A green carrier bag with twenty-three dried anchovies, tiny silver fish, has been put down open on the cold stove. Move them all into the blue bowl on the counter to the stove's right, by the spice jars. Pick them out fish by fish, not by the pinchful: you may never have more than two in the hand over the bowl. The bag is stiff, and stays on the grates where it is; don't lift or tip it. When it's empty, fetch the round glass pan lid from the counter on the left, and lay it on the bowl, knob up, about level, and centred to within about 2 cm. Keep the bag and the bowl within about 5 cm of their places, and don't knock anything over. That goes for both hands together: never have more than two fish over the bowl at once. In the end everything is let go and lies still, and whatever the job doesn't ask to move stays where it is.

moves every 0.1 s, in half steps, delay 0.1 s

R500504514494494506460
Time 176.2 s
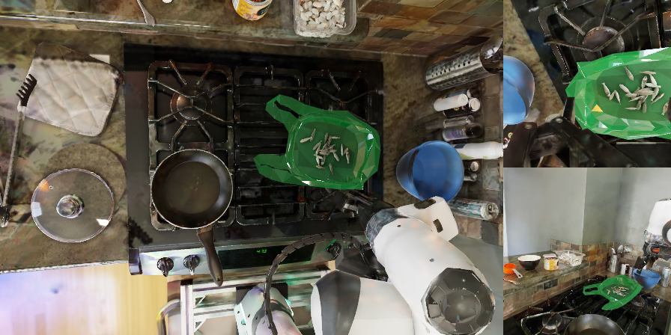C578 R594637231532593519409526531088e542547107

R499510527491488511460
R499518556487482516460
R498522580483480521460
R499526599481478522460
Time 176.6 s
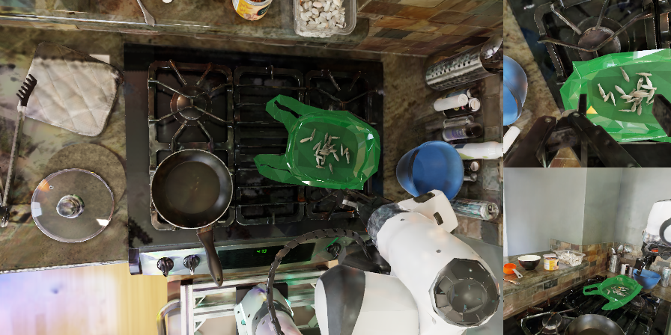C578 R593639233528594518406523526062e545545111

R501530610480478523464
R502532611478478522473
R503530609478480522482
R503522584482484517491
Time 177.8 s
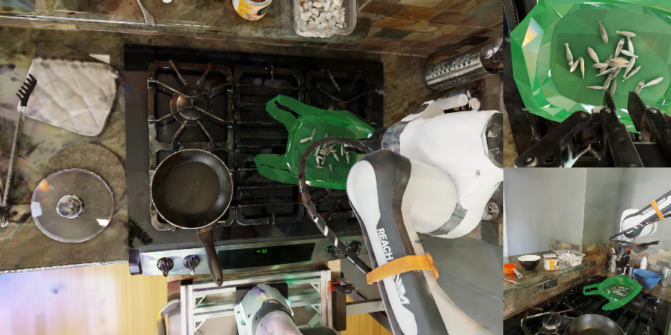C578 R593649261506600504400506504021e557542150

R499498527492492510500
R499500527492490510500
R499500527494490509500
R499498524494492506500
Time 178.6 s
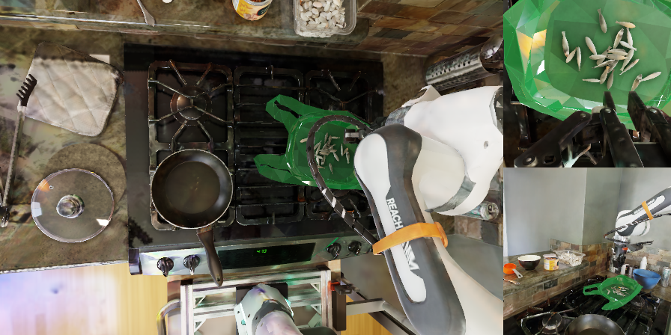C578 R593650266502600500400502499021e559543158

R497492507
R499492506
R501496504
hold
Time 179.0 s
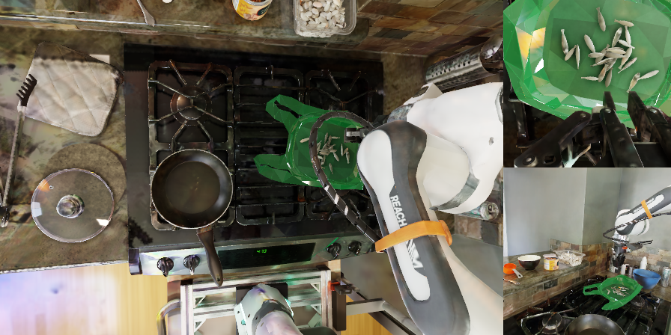C578 R593649267500600500400500498021e559543158

hold
hold
hold
hold
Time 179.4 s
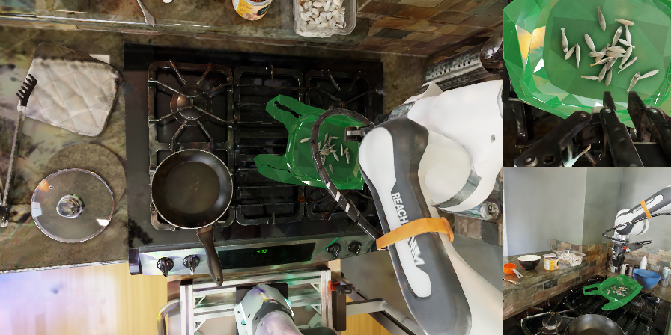C578 R593649267500600500400500498021e559544159

hold
R490508507500516500505
R483518514500532500505
R472532526500540500500
R467540534500542500500
R468542538502536499500
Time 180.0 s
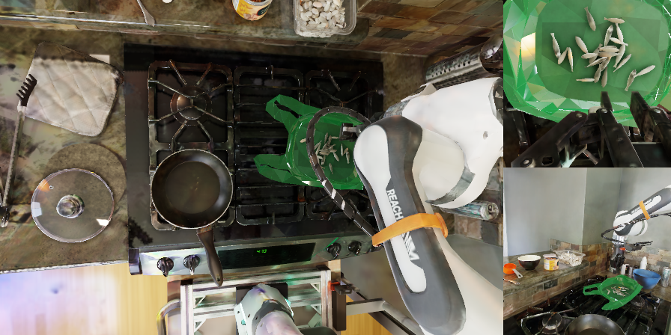C578 R590651268499600498400499510026e559544160

R477534534503528498500
R482528531503526498500
R485522527503524498500
R486518526505522497500
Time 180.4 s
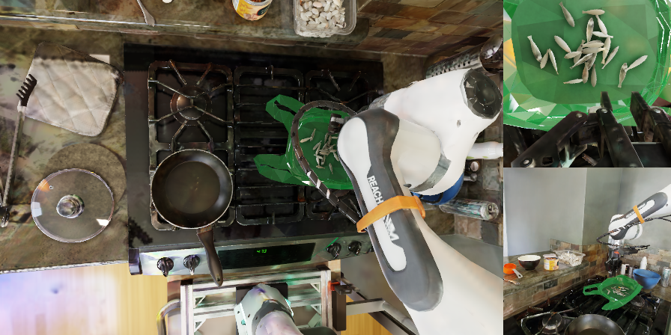C578 R586656271499600498403499523026e559545165

R488518525505520497500
R487518523505518497500
R488516522503516498500
R488516522503516498500
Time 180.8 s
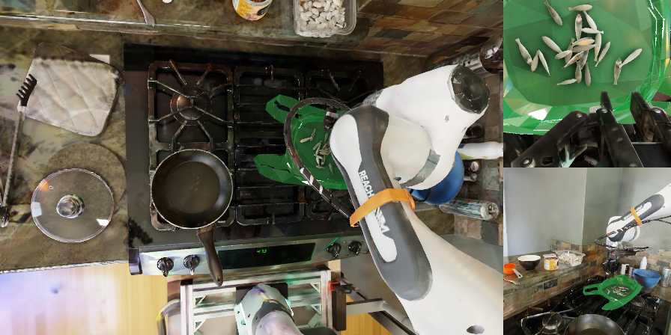C578 R585659273499600498405500530026e558546167

R490514521503514498500
R492510517504512499500
R494508513504508499500
R498504511506506498500
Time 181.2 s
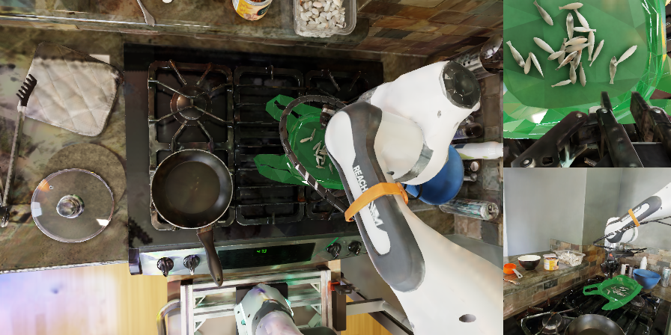C578 R583660274499600497406500534026e558547169

R499504510505506497500
R499504510505506497500
R498504508503506498500
R499504506
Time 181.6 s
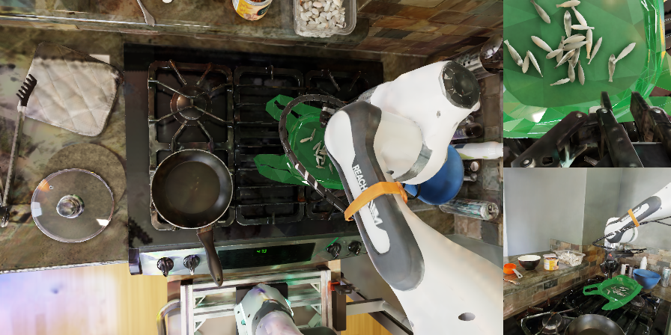C578 R583660275499600498407500536026e558547169

hold
hold
R505502497
R505500497
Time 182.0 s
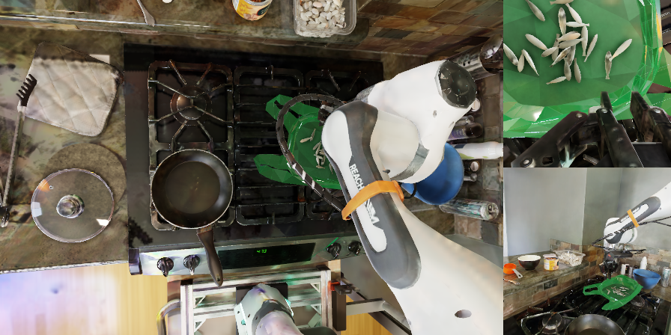C578 R582661276499600499407500537026e558547169

R504500495
R504500495
R502500496
hold
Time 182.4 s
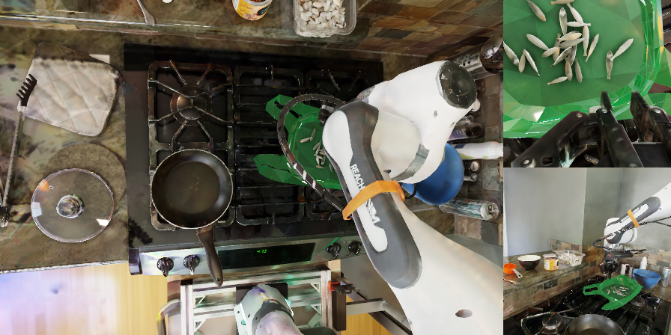C578 R583661276499600499407500538026e558547169

hold
hold
hold
R498506489
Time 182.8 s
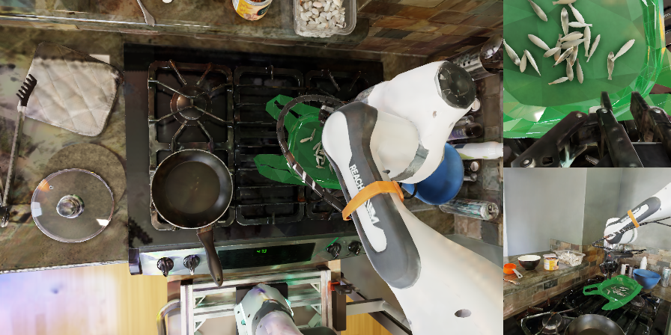C578 R583661276500600499407500537026e558547169

R494516480
R491538475
R491552472
R493544478
R496540486
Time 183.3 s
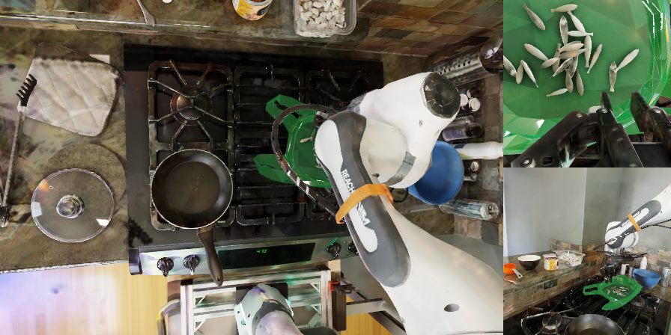C578 R582667273500600499407500537026e558547169

R498536494
R500536500
R499536503
R501528504
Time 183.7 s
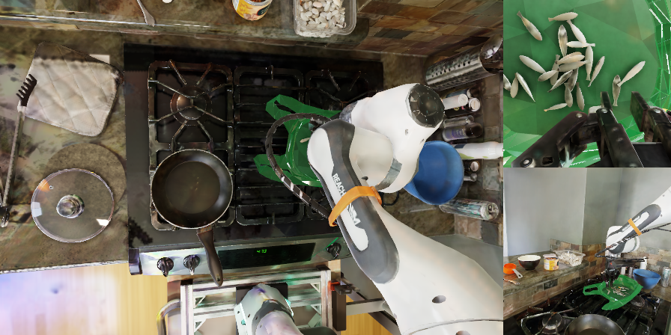C578 R582672271500600499407500537026e558548170

R501518504
R501508504
R501504504
R501502504
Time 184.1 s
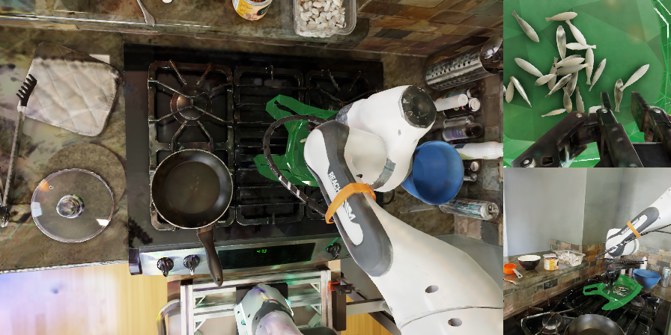C578 R582675271500600499407501537026e559548172

R501506504
R501510504
R501514504
R498516504
R498516504
R498514504
R498512501
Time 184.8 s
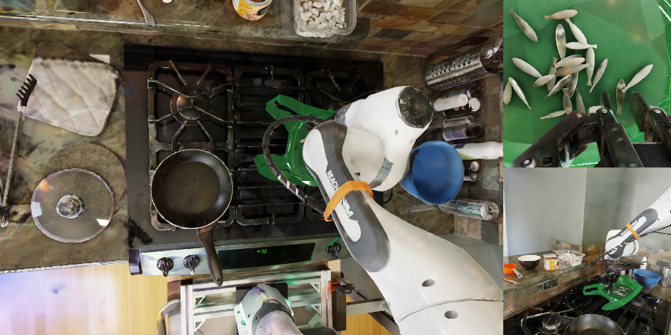C578 R582676272500600499407501537026e559549173

R498512501
R498510501
R498510501
R497508502
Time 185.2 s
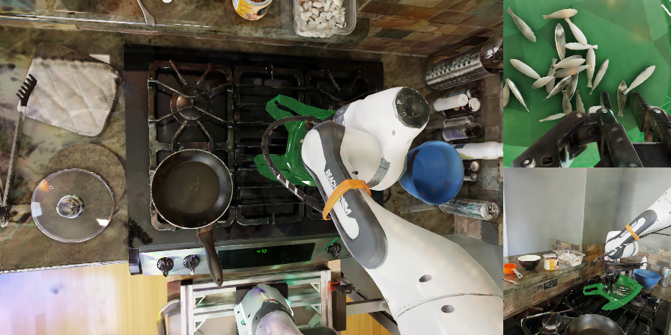C578 R582678272501600499407501537026e559549173

R497508502
R498508501
R498508501
R498508501
R498508501
R498508501
R498508501
R498504501
R498500501
R498500501501500502474
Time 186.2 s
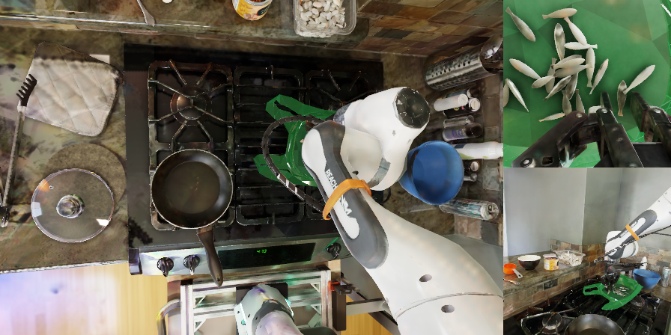C578 R582678272500600499407501537026e559549173

R498500501501500502474
R497500499501500502477
R501500497500500500486
R501500497498500501493
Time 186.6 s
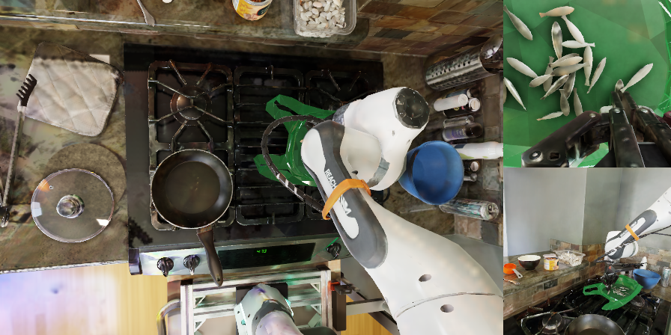C578 R582678272500600500407500537007e559549174

R501500497498500501493
R501500497498500501494
hold
hold
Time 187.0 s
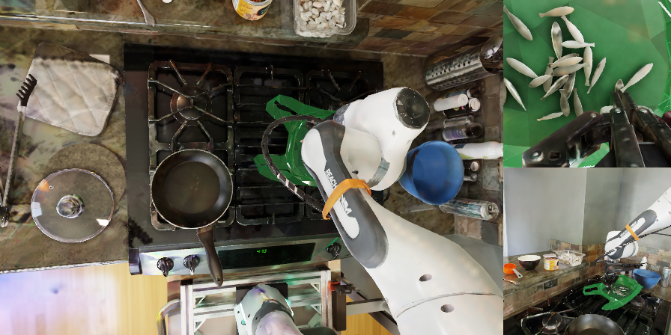C578 R582678272500600500407500538006e559549173

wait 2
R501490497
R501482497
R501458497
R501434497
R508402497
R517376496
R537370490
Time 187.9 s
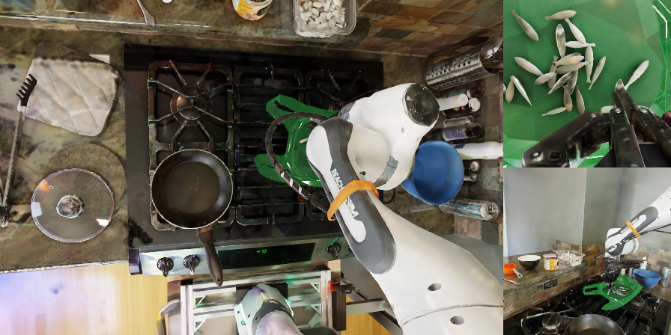C578 R582672272499600499407500538006e559548171

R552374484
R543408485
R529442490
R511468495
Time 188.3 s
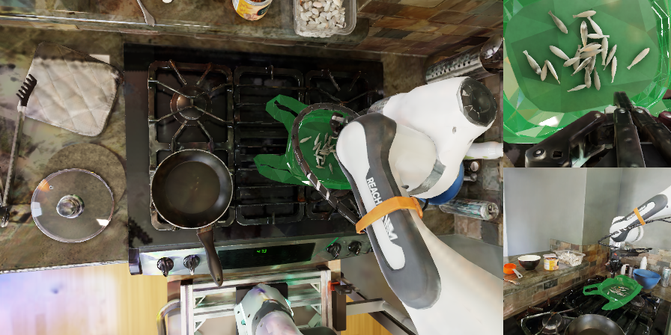C578 R588658270498600500408499538000e559545164

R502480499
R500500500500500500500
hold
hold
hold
